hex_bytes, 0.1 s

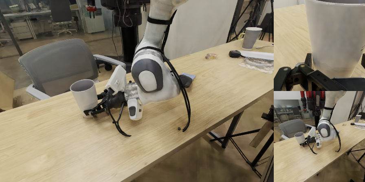R -205 359 443, -95 30 13, 13 0 99, 84. Camera 391, -3 56 83, 100 6 0

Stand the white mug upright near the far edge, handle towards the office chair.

8177FC7998037F07FF001
